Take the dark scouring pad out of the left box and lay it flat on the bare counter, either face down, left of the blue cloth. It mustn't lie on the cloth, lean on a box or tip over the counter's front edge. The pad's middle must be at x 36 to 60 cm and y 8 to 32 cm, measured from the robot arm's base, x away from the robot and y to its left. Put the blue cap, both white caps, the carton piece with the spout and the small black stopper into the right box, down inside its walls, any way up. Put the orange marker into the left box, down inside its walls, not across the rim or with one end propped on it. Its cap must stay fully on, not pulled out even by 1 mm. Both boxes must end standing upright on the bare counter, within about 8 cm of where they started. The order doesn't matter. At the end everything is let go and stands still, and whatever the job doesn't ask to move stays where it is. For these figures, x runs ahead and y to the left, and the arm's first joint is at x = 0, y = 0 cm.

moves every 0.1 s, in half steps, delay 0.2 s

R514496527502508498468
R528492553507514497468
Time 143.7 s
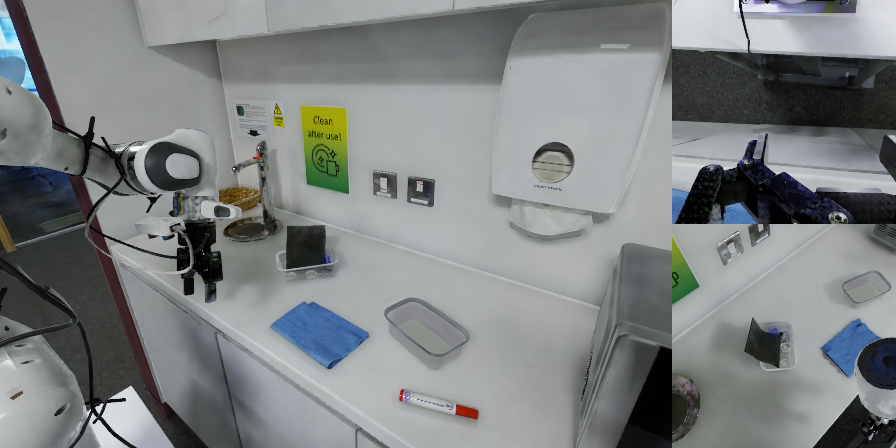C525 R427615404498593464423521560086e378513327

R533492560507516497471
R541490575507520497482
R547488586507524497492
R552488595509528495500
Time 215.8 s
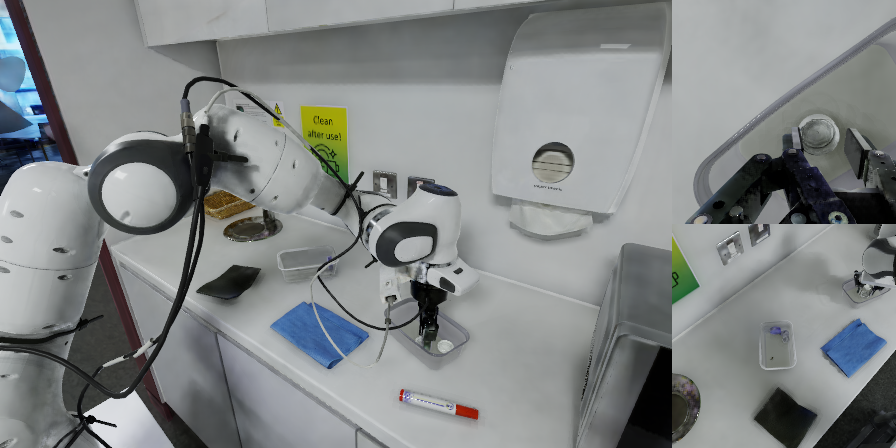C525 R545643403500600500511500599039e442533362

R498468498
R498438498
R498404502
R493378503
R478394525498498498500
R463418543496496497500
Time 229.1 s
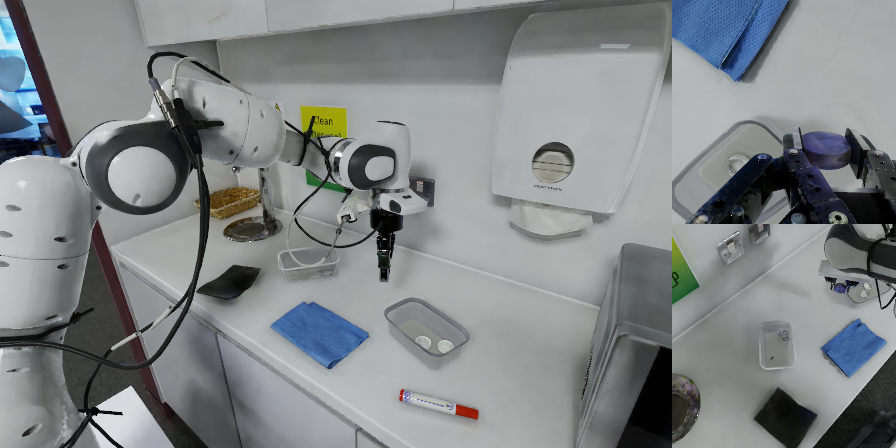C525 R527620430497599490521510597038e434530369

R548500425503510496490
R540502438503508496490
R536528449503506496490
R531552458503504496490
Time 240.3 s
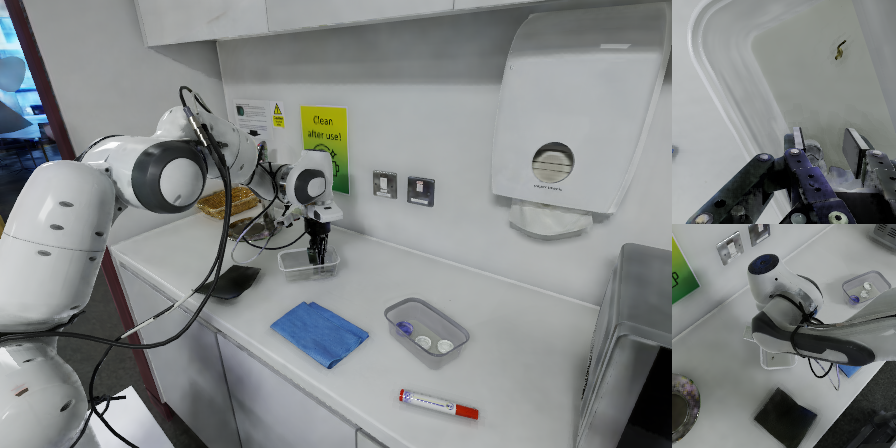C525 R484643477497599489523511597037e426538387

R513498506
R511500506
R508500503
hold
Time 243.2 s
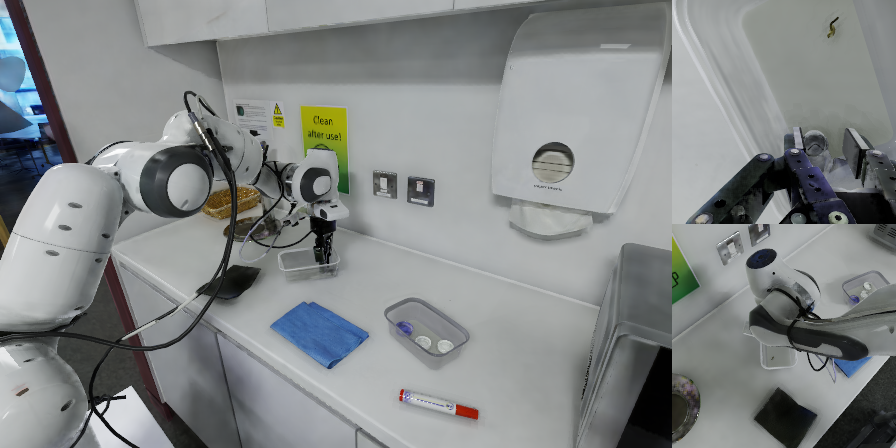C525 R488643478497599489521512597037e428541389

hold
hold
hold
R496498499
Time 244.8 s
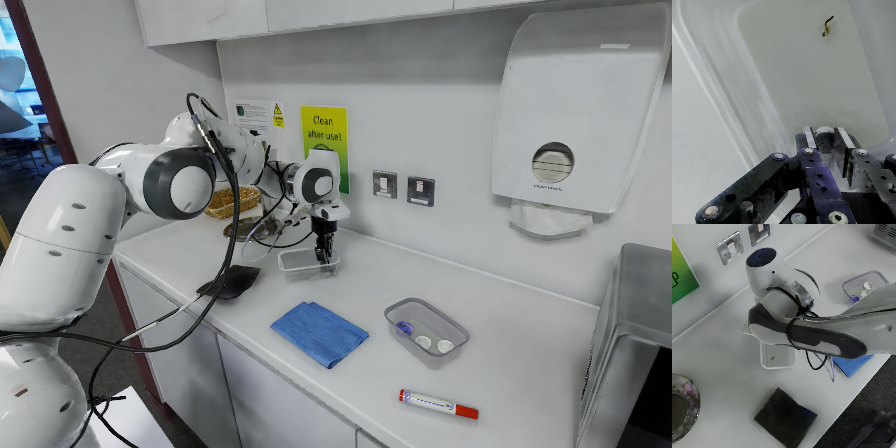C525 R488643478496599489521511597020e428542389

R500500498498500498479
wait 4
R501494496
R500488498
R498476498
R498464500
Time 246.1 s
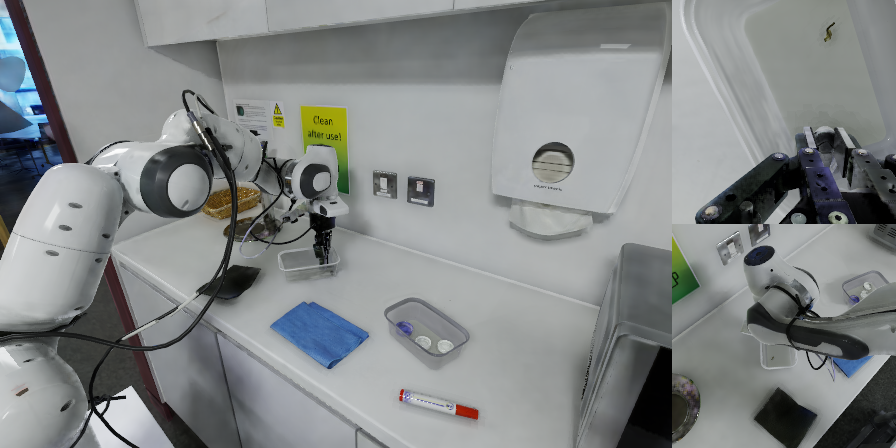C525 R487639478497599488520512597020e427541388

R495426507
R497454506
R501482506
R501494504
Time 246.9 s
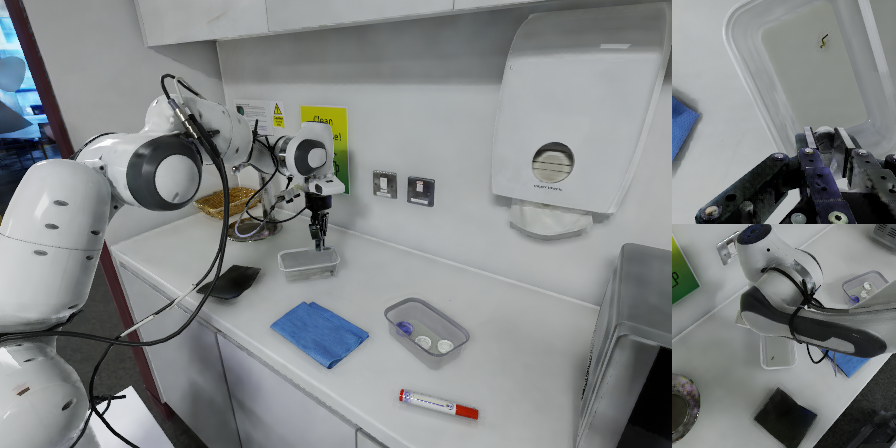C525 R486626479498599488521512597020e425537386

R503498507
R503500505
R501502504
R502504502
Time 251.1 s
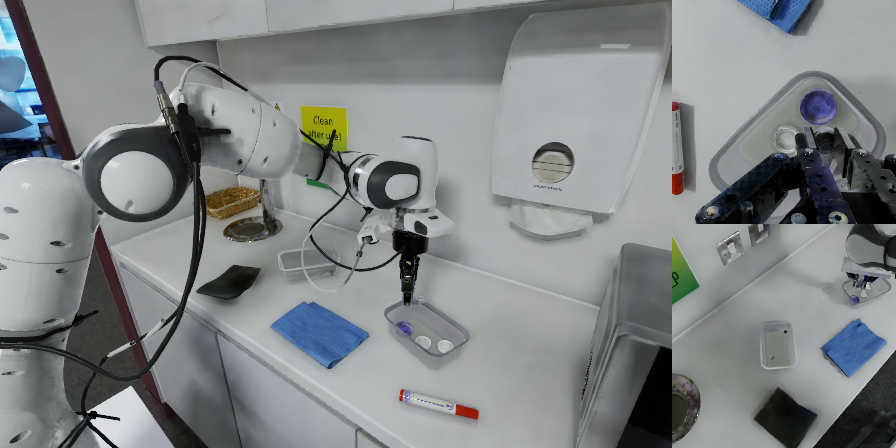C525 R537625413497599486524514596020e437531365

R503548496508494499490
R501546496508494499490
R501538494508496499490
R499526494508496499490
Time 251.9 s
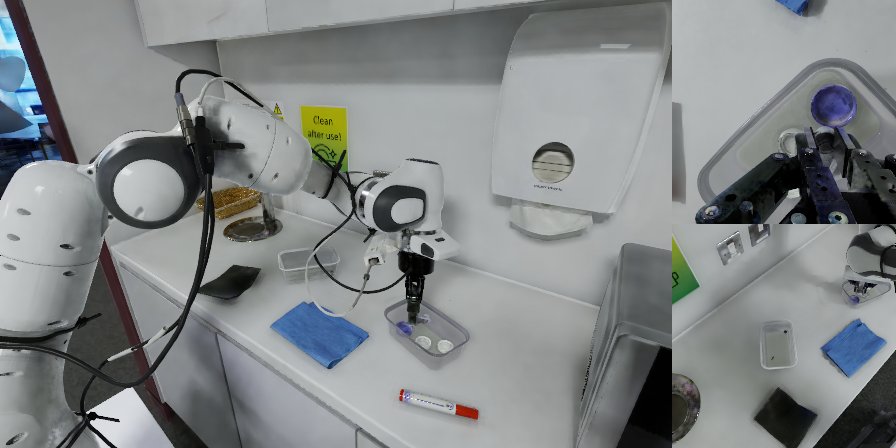C525 R539635410497599486523514596020e440533366

R499522496506496501490
R499518496506496499490
R500514498508496499490
R498510498508496499490
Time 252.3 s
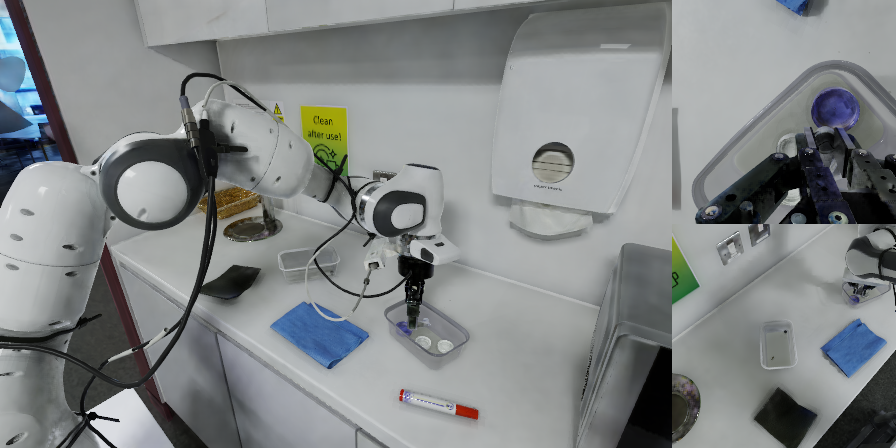C525 R539638409496599486523515596020e440534366

R498506498508496499514
R498506498508496499510
R498506498508496499510
R497506495506496499500
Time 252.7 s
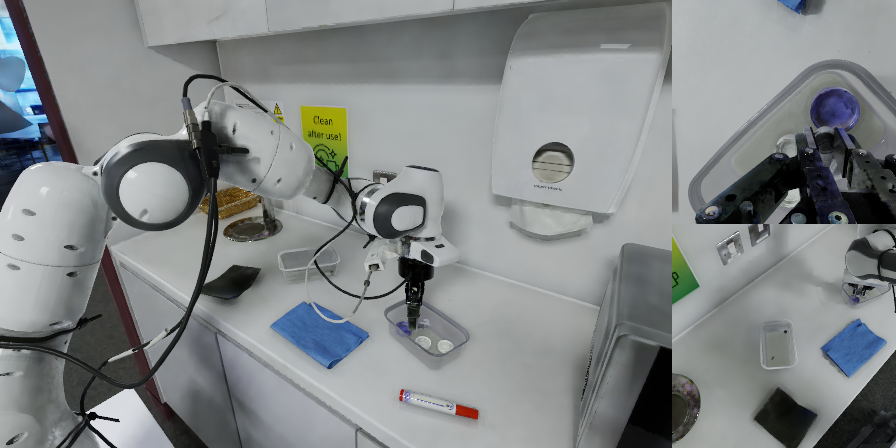C525 R539638410497599486523514596024e441534366

R497504493506496501500
R495500495
R494496497
R494492499
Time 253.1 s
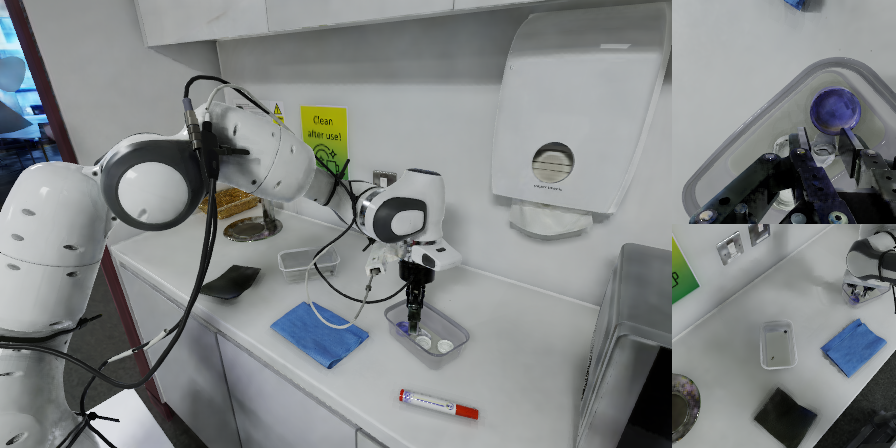C525 R540640409497599489522512597030e441534366

R494492499
R496494499
R496496499
hold
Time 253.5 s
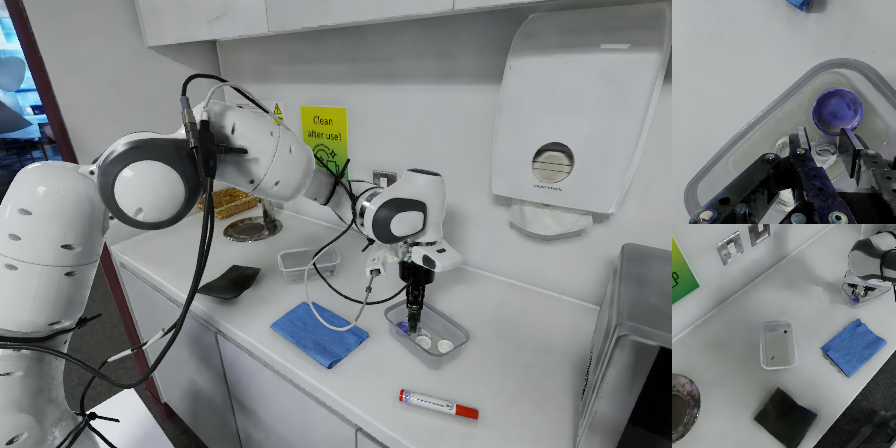C525 R540639409497599489521511597030e440534366

hold
hold
hold
hold
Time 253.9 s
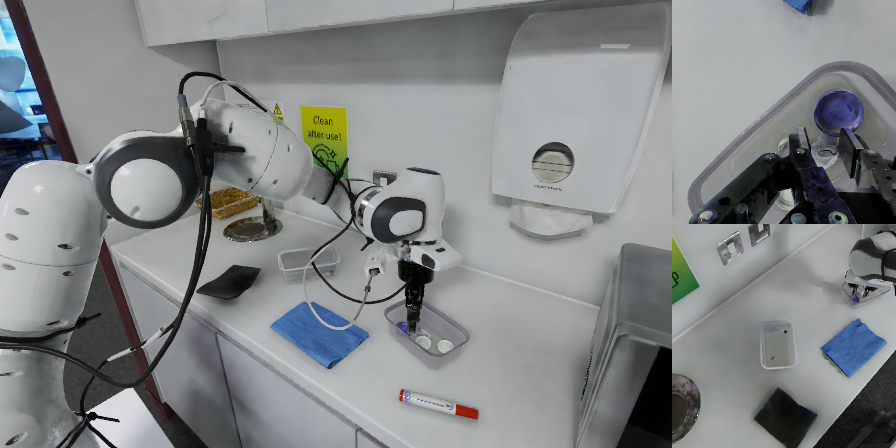C525 R539639409497599490521511597030e440533365

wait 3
R502470502
R502438502
R492408515500506500500
R481388527500514500500
R464412549502524500500
R451446565504534501500
R449478567504536501500
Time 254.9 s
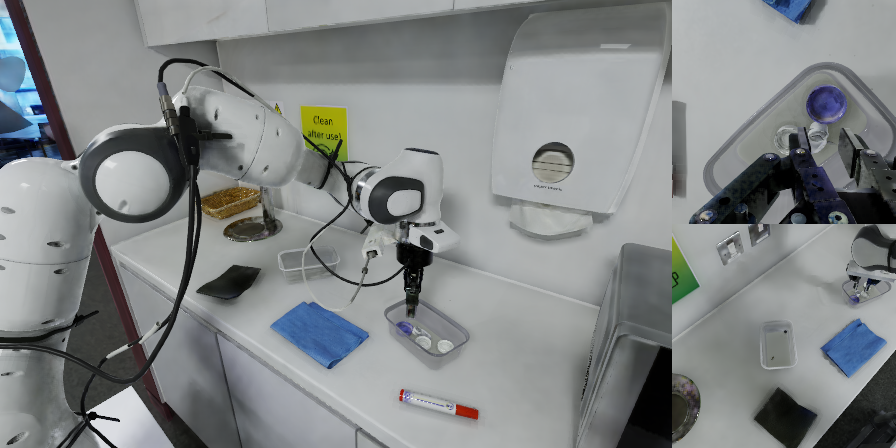C525 R538627412497600491523509597030e437530364

R447498568504540501470
R445506568504542501470
R448506563506540501473
R447502564506540499484
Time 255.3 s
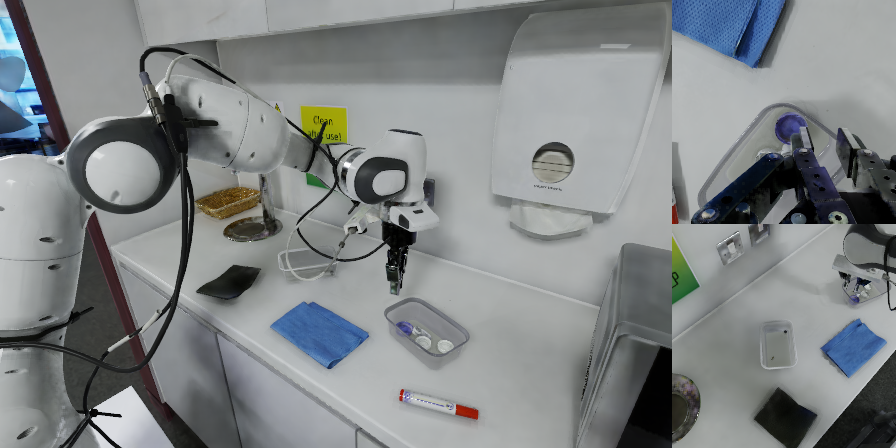C525 R531622423497600495538506592021e433528365

R447500566509542497493
R449500563507540497500
R447500566507542497500
R445502568509544497500
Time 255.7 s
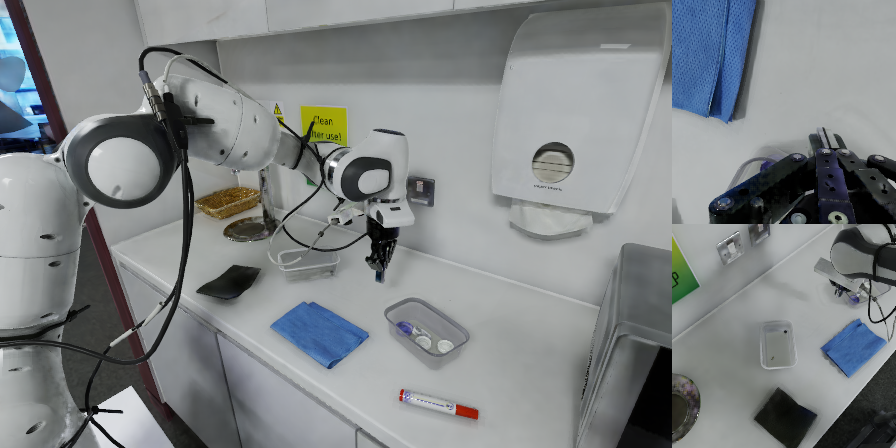C525 R523623434496600499553503585000e430527367

R449502565508540499500
R447502564508540499500
R447502566508542499500
R449500565506540499500
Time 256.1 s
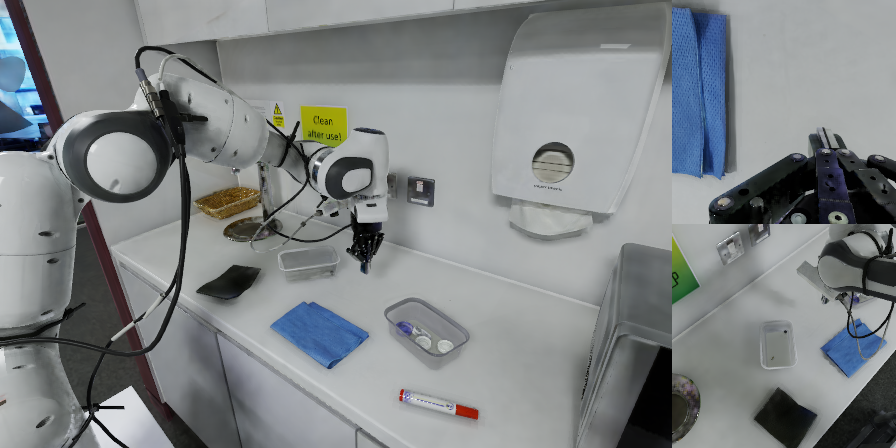C525 R515624445497600504568499574000e427527369

R447500566506542499500
R446500570509542497500
R449502567509540497500
R449502565508540499500
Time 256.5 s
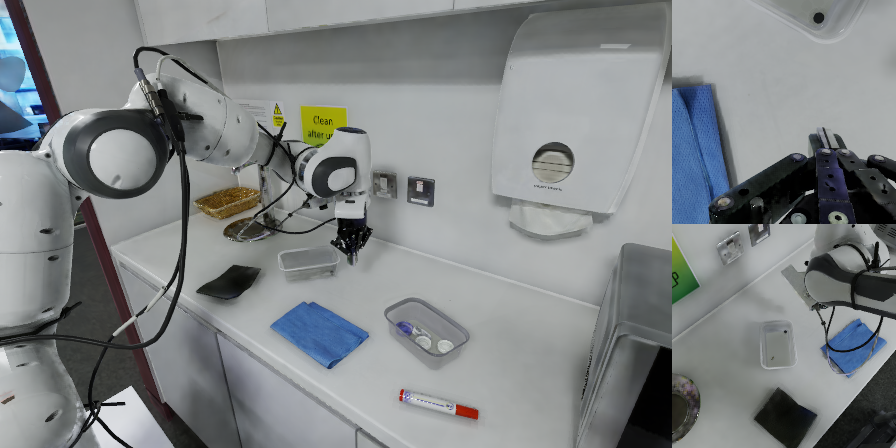C525 R507624456499600508580496561000e424526371

R452502559508538499500
R459500554506536501500
R466500545506532501500
R474500538504528501500
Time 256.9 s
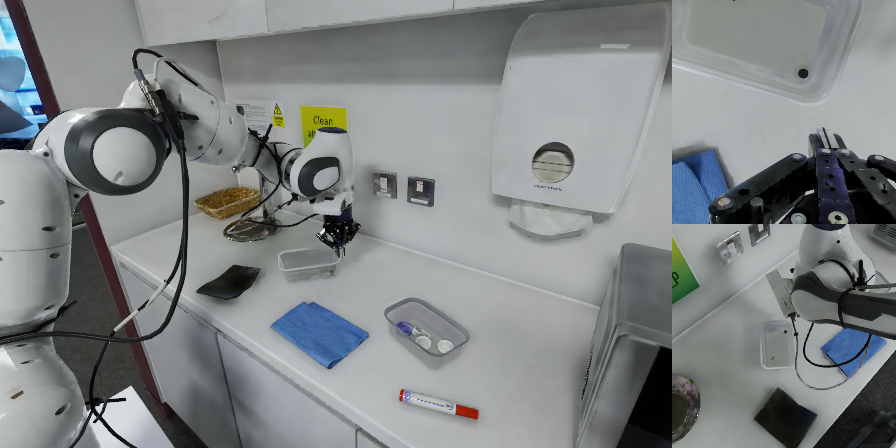C525 R499624466502599511588493546000e421526373

R481502531504524499500
R484504526504520499500
R488504522502516500500
R489504518502516500500
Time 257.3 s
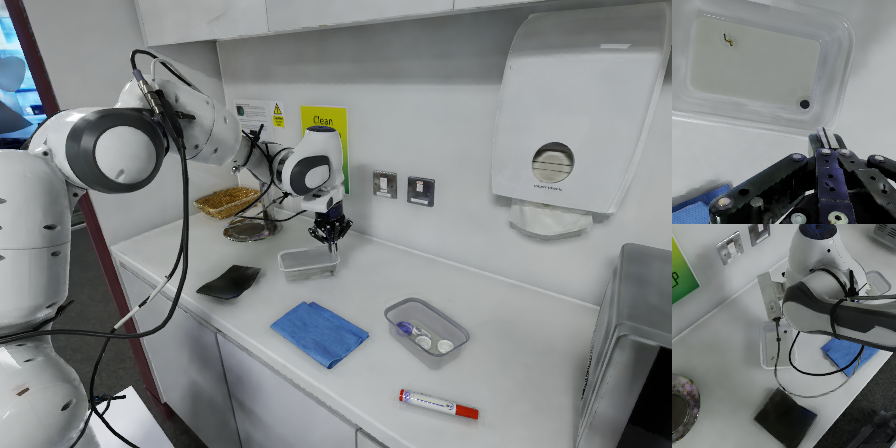C525 R495624472503599514593492536000e420526374

R491504519502516500500
R493504519502514498500
R491504519502514498500
R496506515500512500500
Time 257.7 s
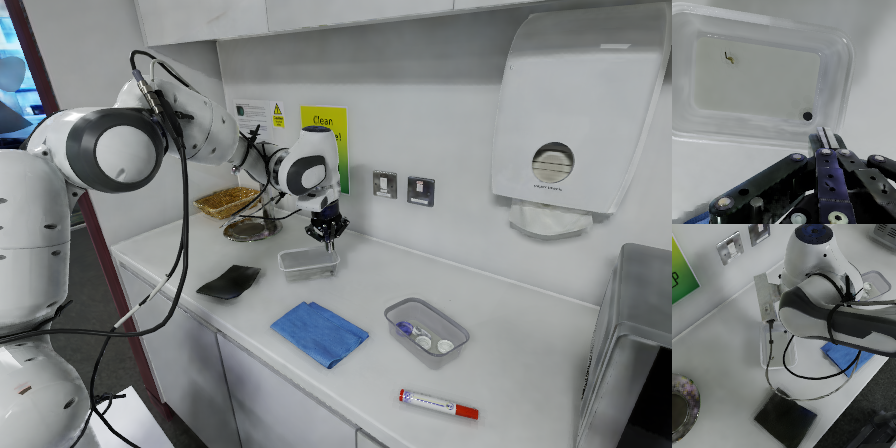C525 R493624474503599515595492531000e419526375

R498506510500510500500
R503506507500508500500
R505506505500506500500
R505506505500506500500
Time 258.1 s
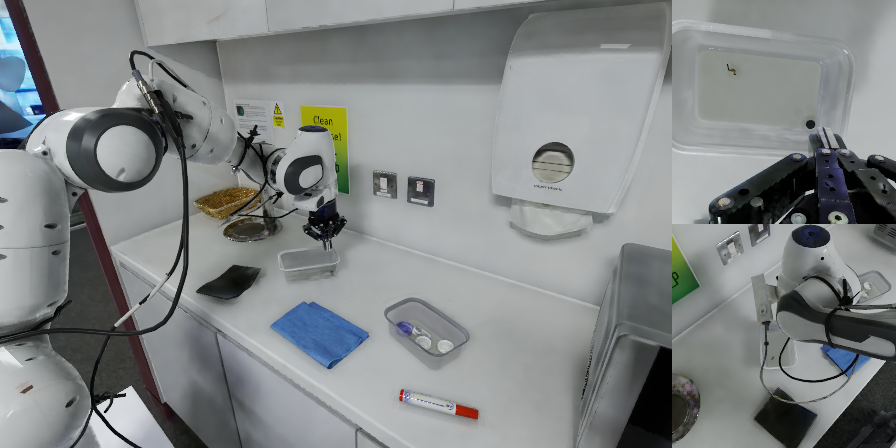C525 R491624476504599515595492529000e418526375

R505506505500506500500
R505506505
R505506505
R503504505
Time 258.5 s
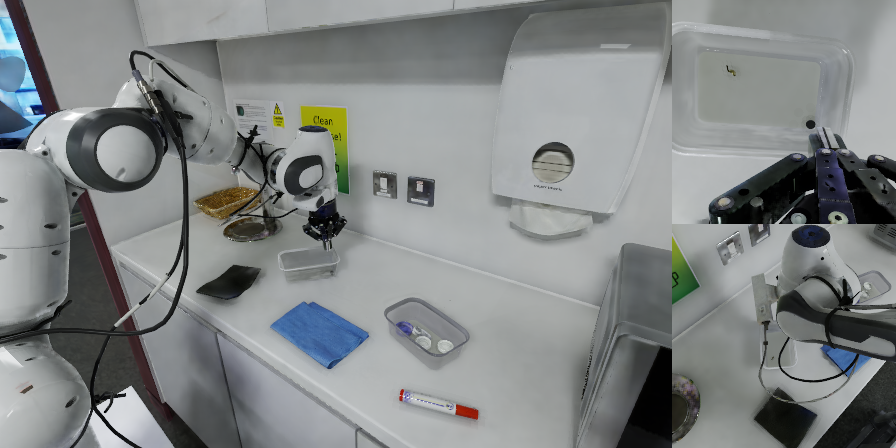C525 R491624476504599515596492527000e419526375

R503502505
R504500503
R504498503
R502496502
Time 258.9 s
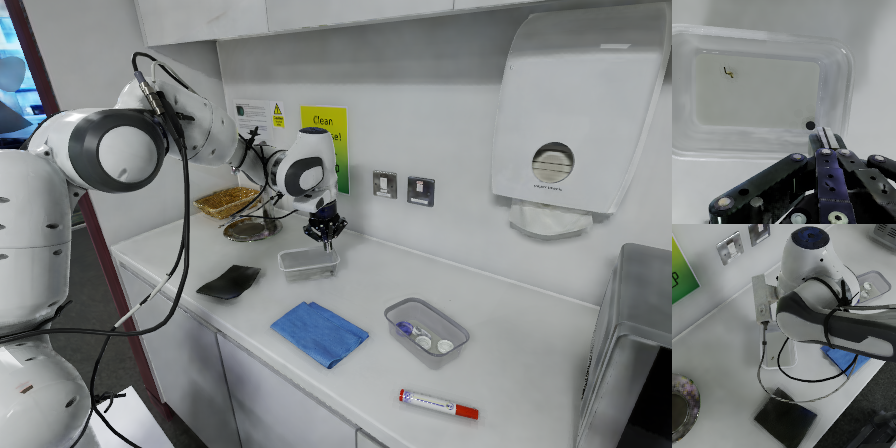C525 R492625476504599515596492526000e419526375

R502496502
hold
hold
hold
hold
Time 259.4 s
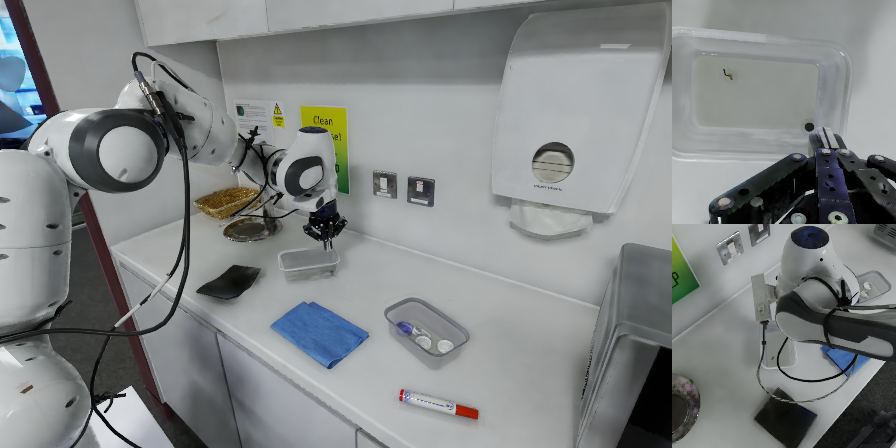C525 R492625476504599516596492526000e419527376

hold
R503524494
R502548490
R502570490
R501584492
R497574493
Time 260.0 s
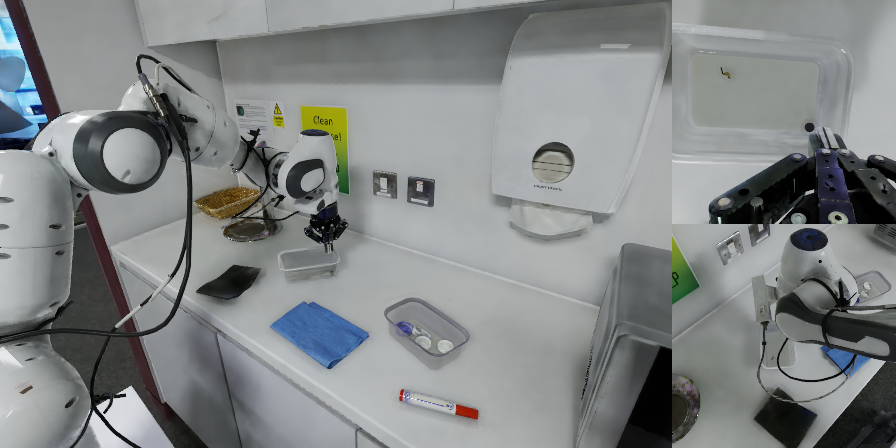C525 R492628476504599515596492526000e420528377

R495560493
R495536493
R495518493
R495506493
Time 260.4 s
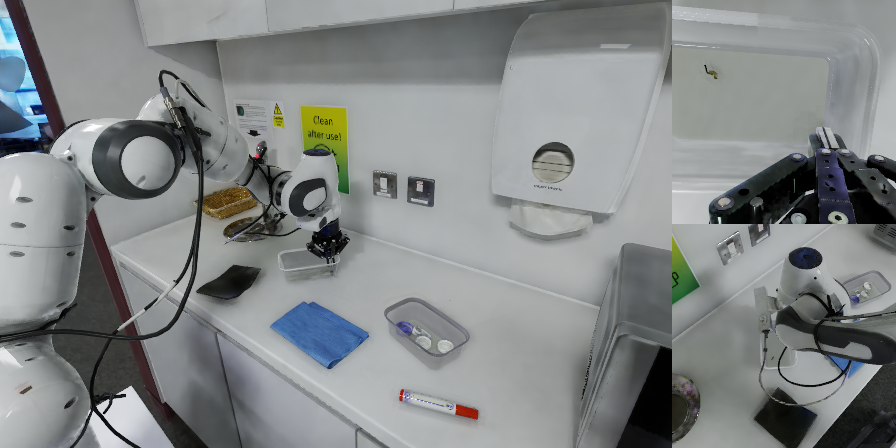C525 R493638476504599514596492526000e422530380

R493500493
R493502493
R493504493
R493506493
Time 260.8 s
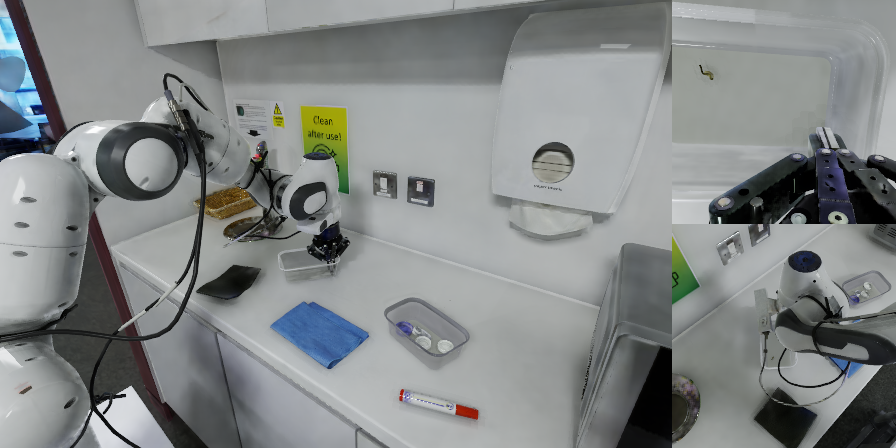C525 R493640476504599514596492525000e422531380

R493504493
R491504493
R491504491
R491504494
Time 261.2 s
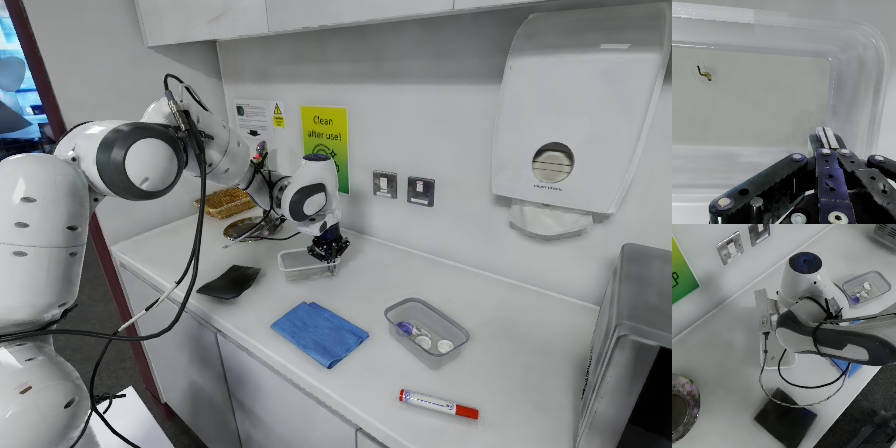C525 R493641476505599515596491525000e422531380

R488504496
R486504500
R485504504
R483504505
R482504509
R484504512
R486504514
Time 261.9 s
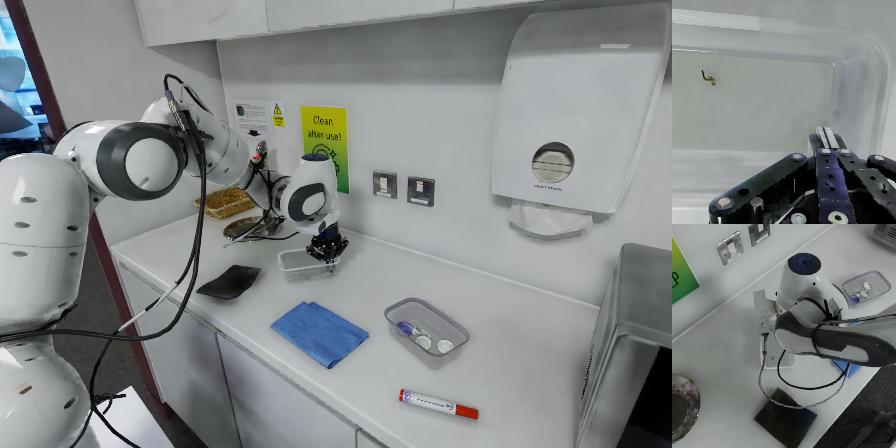C525 R492641477505599515596491526000e422531381

R488504514
R490504515
R492504513
R496502512
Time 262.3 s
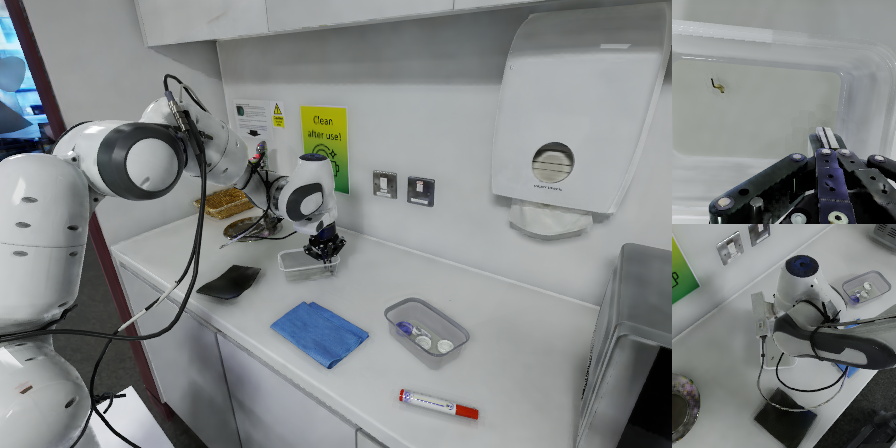C525 R490641478504599515596492527000e422531381

R498502510
R499502508
R501496508
R499492508
R501476508
R501462508
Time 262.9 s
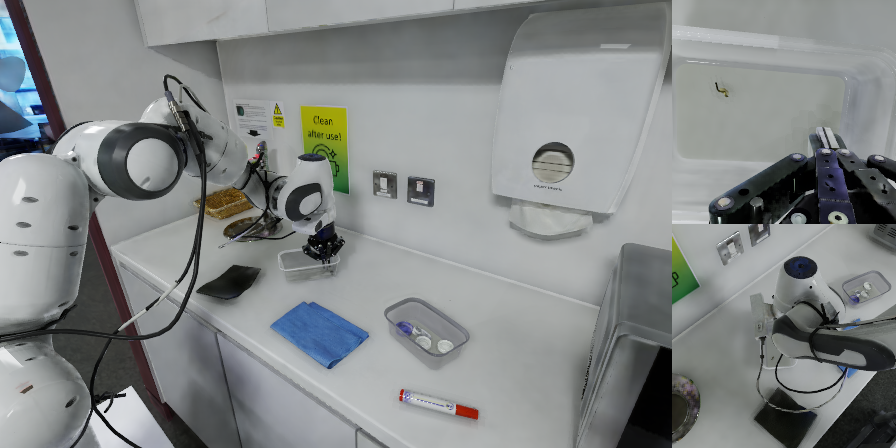C525 R489641479504599515596492527000e422531381

R499444504
R496430499
R493420493
R493416491
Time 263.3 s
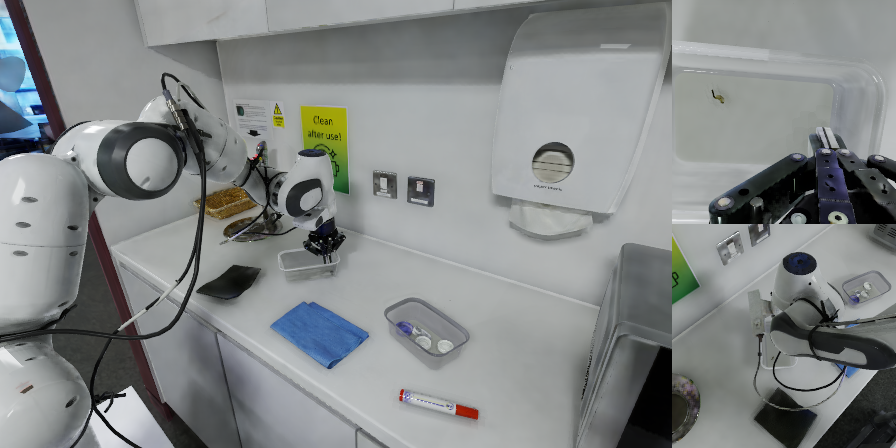C525 R490637481505598517596491527000e421531381

R494438487
R494462487
R496482485494504499500
R496492485494504499500
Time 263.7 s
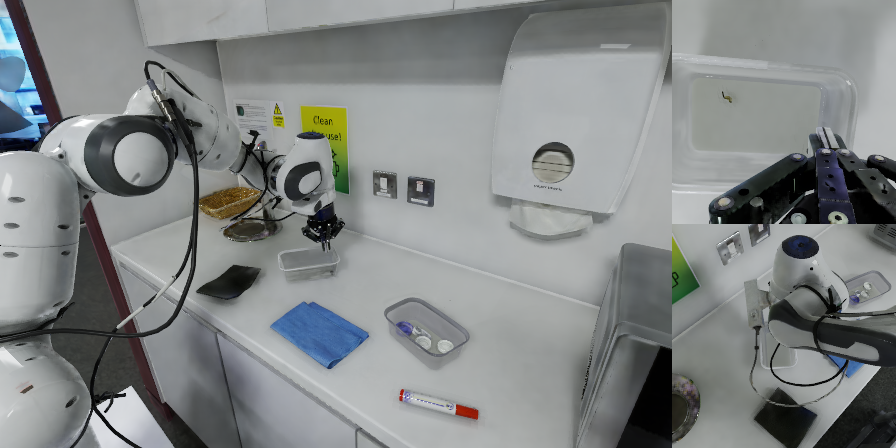C525 R490628482505598517596491527000e420529378

R496494485494502499500
R496494485
R498492488
R497492491
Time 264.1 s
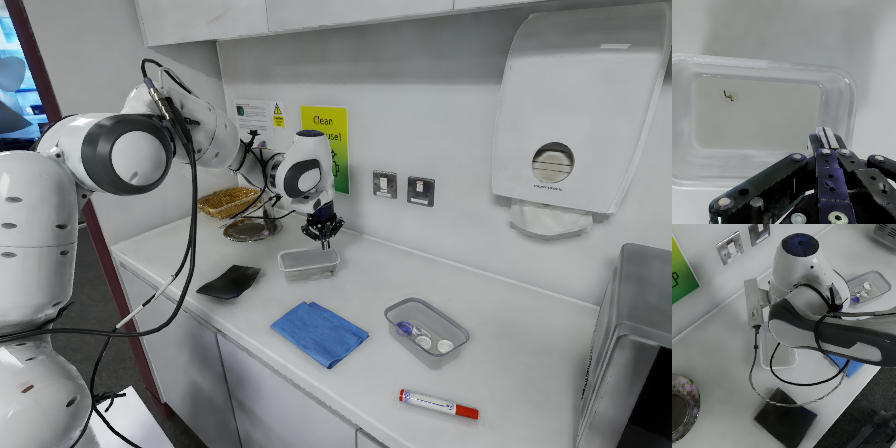C525 R490627481505599517596491526000e419528378

R499492496
R498496498
hold
hold
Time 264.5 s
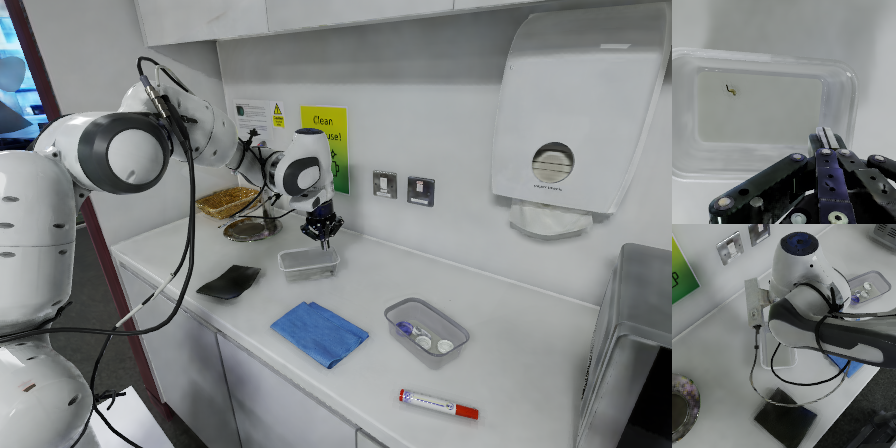C525 R490626480505599515596491526000e419528378

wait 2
R511512482
R520520461501500496500
R520526465
R514526476
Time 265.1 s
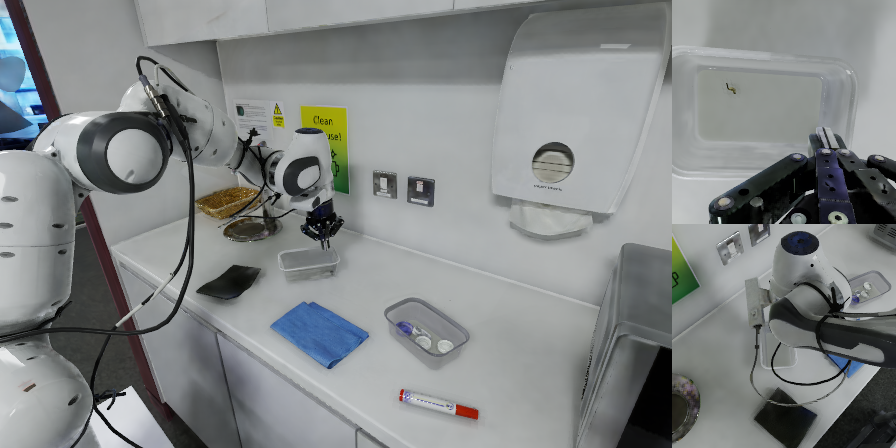C525 R490626479505599514596491525000e419528378

R506522489
R503520496504496499500
R502530500504496499500
R504538503504496499500
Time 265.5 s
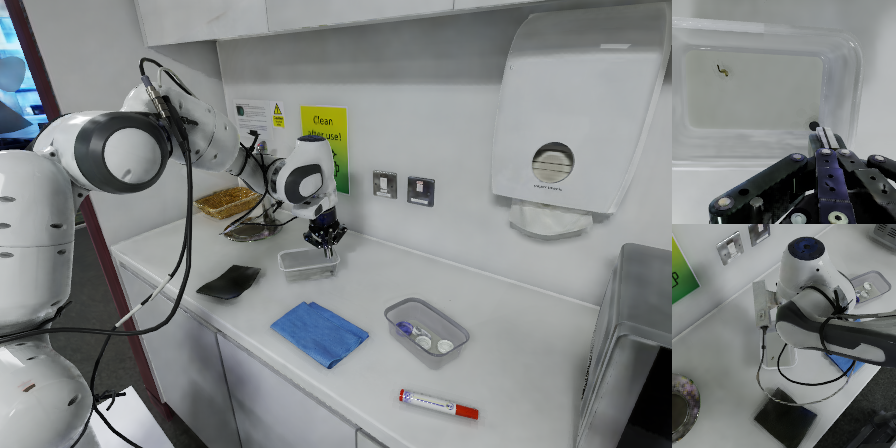C525 R492630475506599513597491524000e419528377

R505544505506496499500
R507544509506494499500
R506540511506494499500
R506536513506494499500
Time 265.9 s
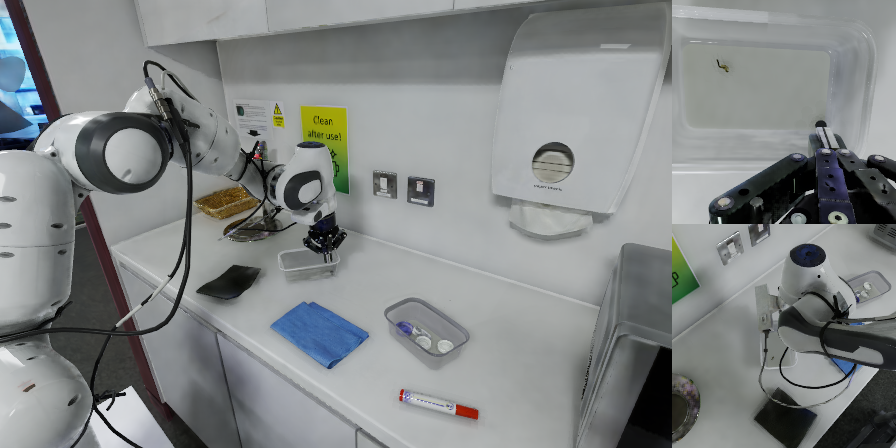C525 R491634474506599513597491524000e419528377

R506532513506494499500
R504526513506494499500
R504522515506494499500
R504520515506494499500
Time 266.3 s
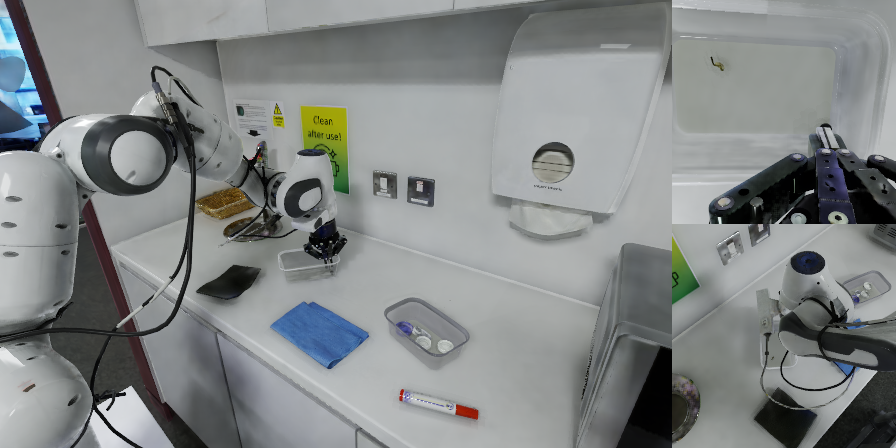C525 R492638474507599513597491524000e420529378

R504518515506494501500
R504520515506494501500
R504520515506494501500
R504520515506494499500
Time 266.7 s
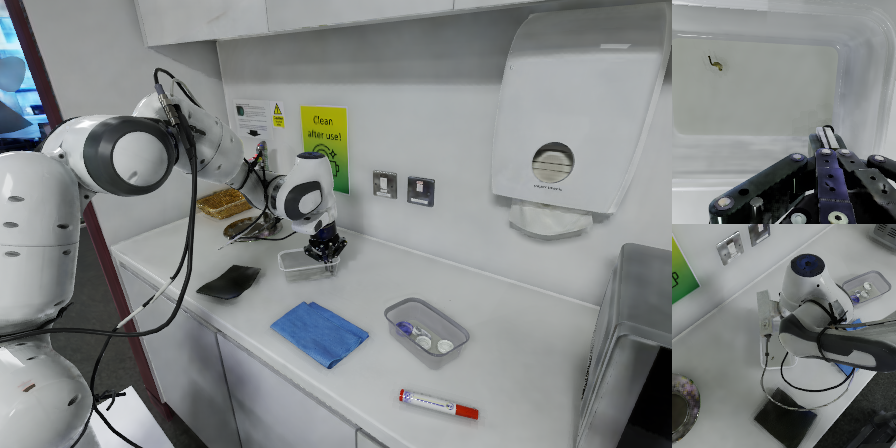C525 R492639473507599513597490523000e420529379

R504516515506494499500
R504514515506494499500
R504512515506494501500
R504512515506494501500
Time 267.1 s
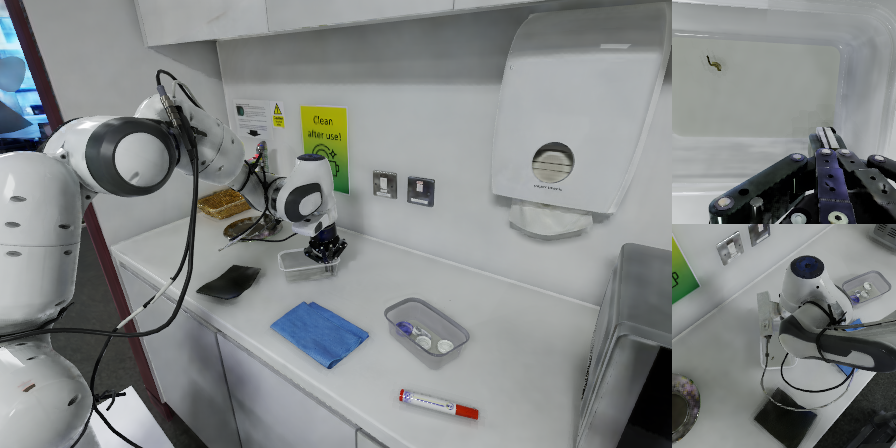C525 R492641473507599513597490523000e420529379

R504512515506494501500
R504510513506496501500
R503508509
R501508506
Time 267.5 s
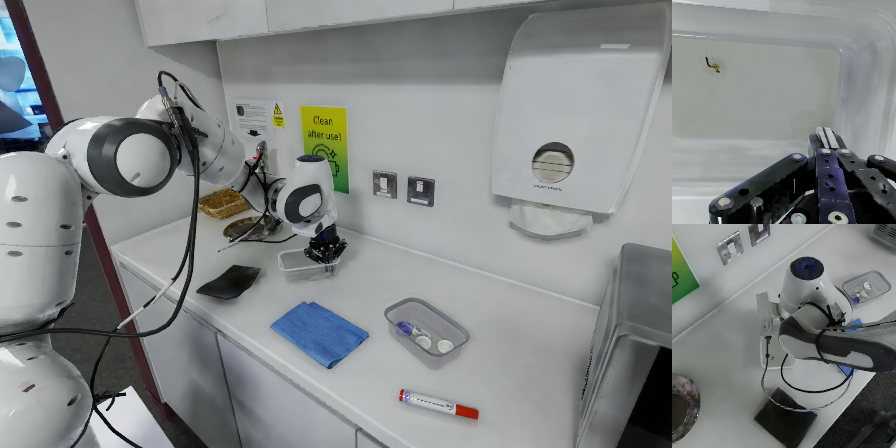C525 R492641474507599514596489525000e421530379

R499508504
R500508502
R498508502
R498508502
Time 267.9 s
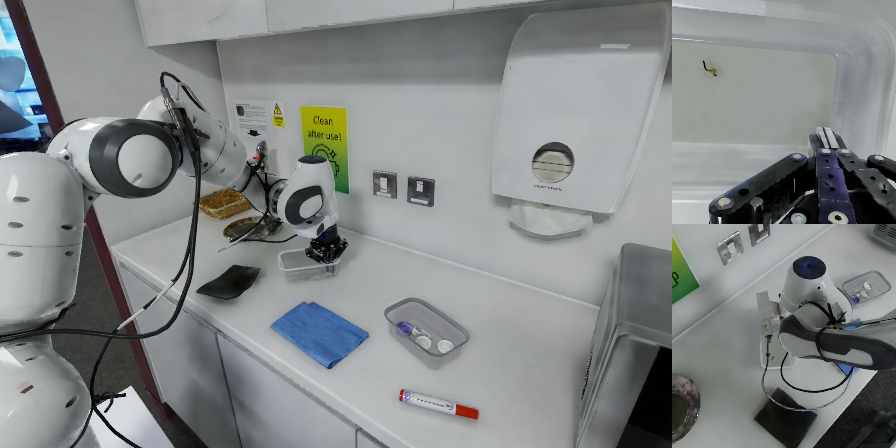C525 R492641475507599516596489526000e421530379

R498508502
R498506500
R498506500
R498506500
R498506500
R498506500
R498506502
R497506504
R495506507
R492506511
R492506515
R489506517
R487508518
R487508520
R487508520
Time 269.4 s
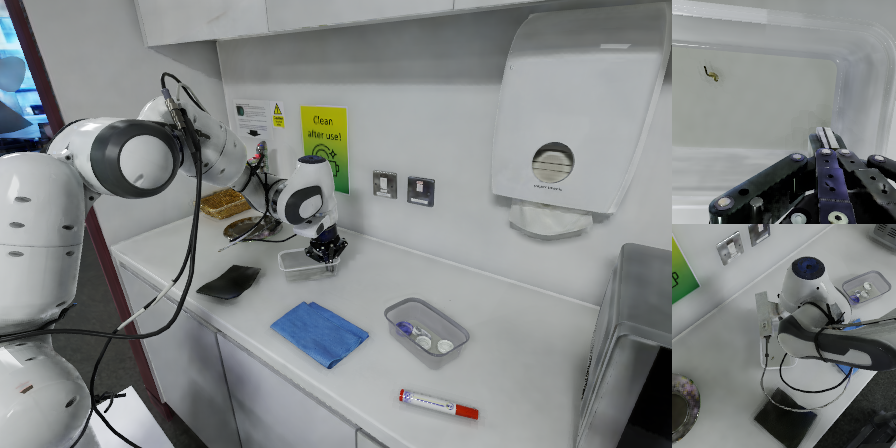C525 R492641476507598517596489526000e421530380

R485508520
R487508518
R488508514
R488508510
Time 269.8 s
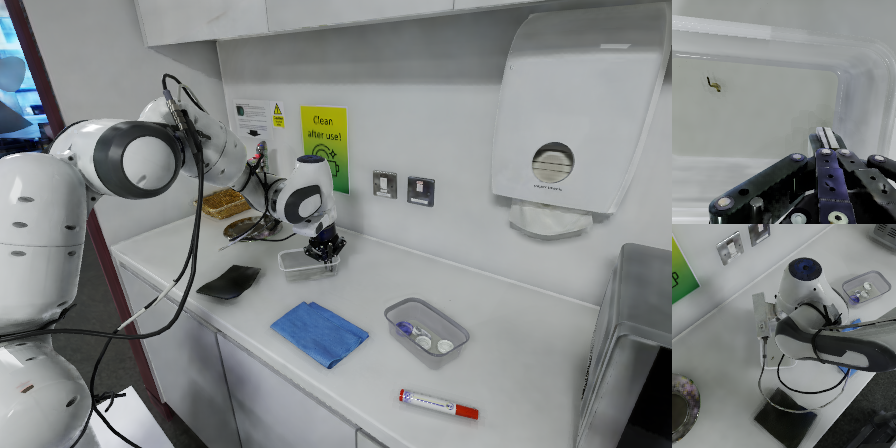C525 R491641478507598517596489527000e421531380

R491508507496504501500
R491508507496504501500
R491508505496504501500
R491504505496506501500
